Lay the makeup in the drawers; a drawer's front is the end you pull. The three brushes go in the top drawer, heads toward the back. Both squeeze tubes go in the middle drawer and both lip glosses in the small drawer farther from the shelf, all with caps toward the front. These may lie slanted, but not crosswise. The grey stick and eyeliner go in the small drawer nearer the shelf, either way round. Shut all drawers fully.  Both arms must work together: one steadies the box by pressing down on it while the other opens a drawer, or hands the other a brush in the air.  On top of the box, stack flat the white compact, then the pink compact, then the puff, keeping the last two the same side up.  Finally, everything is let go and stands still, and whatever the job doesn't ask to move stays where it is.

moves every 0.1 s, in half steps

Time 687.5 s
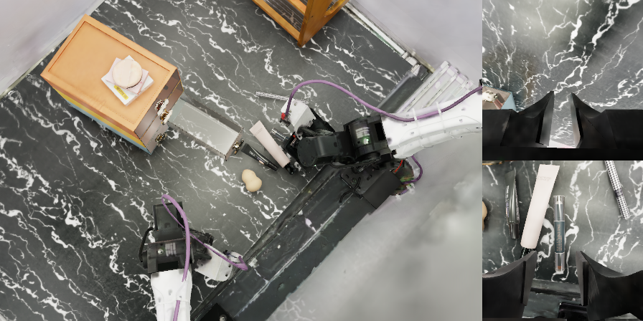C577 R532804327448577536558501582056 L465796271511598514470517406023

hold
hold
R506504500503500500482
R507510499503498500482
R509512497503498500486
R509512497
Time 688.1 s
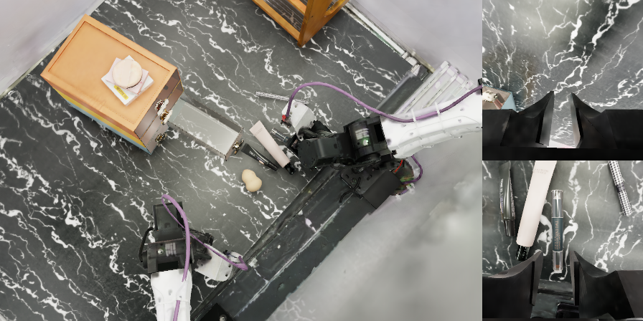C577 R534807327449578536557499582038 L465796271511598514470517406023

R504510496
R501508499503498503500
R500510500
R497510503
R497510503
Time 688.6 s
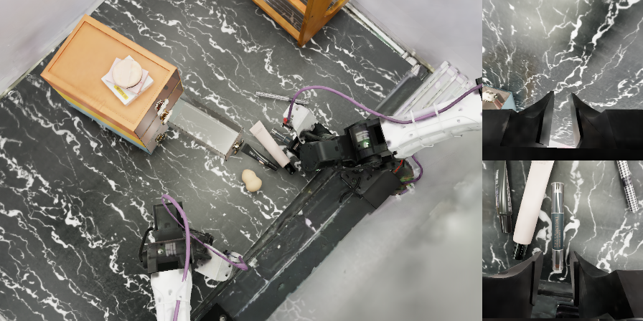C577 R535810326449579535556500583038 L465796271511598514470517406023

R496510504
R494510503
R494510503
R494510503
R496512504
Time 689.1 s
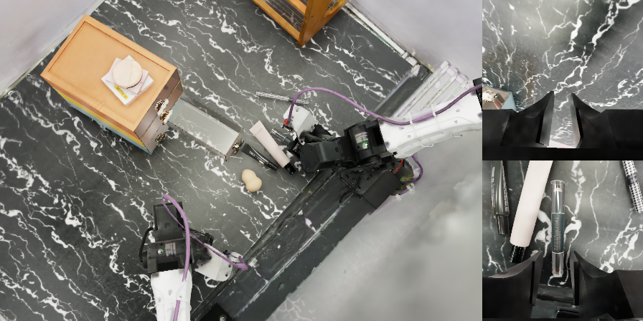C577 R535812326448578535556501583038 L465796271511598514470517406023

R496512504
R496512504
R494512503
R494512503
R500512503
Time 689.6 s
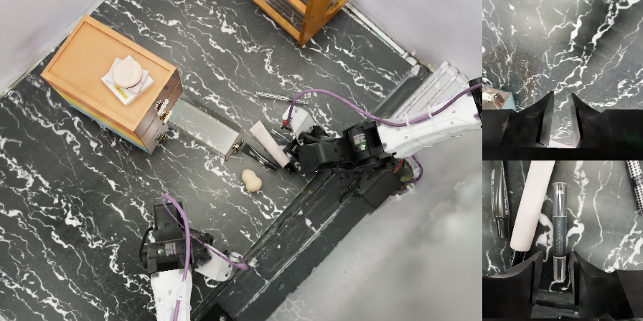C577 R533814326446577535556502583038 L465796271511598514470517406023

R504512504
R500500500500500500500
R500500500
hold
hold
R500500500500500500469
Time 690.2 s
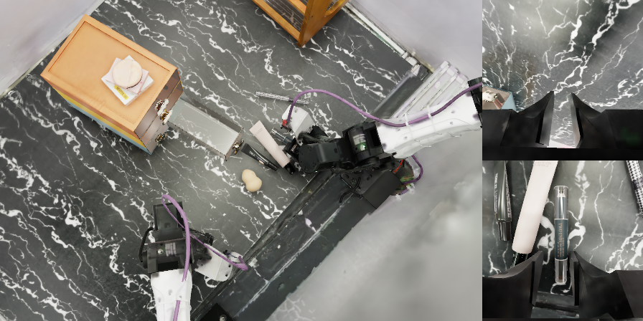C577 R533814326445576535557503582034 L465796271511598514470517406023

R500500500500500500469
R500500500500500500479
R500500500500500500492
R500500500500500500492
R500500500500500500492
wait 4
R501478501501500499490
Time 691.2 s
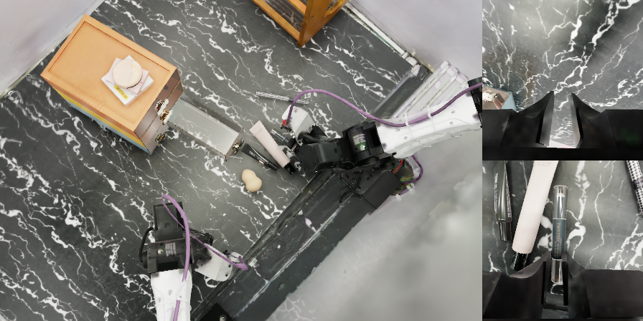C577 R533814326445576535557503582016 L465796271511598514470517406023

R501454501
R501430501501498496490
R500412500
R492402500503498494490
R490406501503498489490
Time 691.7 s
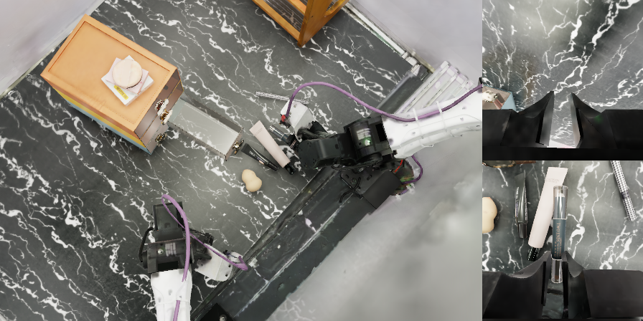C577 R530801325445576534556504582016 L465796271511598514470517406023

R459408504500498486490
R429410505496498484490
R416430506495496486490
R414444503492494491490
R419454500490490496490
